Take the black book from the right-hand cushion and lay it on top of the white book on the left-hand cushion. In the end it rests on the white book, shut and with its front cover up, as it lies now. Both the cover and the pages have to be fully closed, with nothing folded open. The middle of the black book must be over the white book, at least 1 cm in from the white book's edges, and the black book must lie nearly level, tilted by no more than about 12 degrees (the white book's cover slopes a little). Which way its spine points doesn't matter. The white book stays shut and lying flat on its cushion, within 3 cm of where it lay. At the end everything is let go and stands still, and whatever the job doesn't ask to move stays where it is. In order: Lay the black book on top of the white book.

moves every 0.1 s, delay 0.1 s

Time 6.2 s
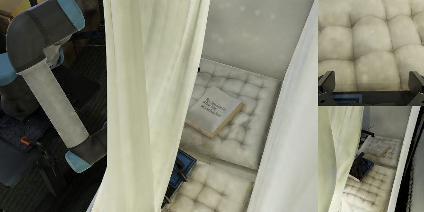C554 R518801382555574462443500418085

R491515497500510500500
R477509502500515500500
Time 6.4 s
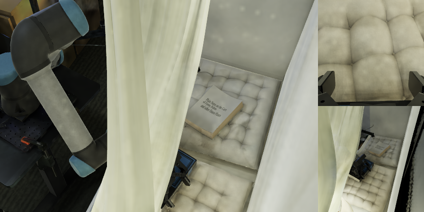C554 R520804381554574461442500419085

R467505506500520500500
R460503509501524500500
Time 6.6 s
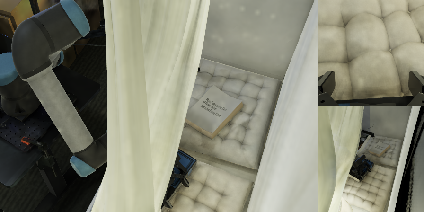C554 R518805381552574458437500422085

R458503512501525501500
R458503513501525501500
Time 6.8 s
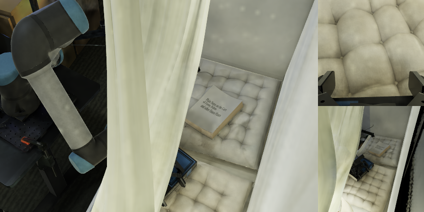C554 R513805382548574453430500428085

R462504513501523501500
R466504513501521501500
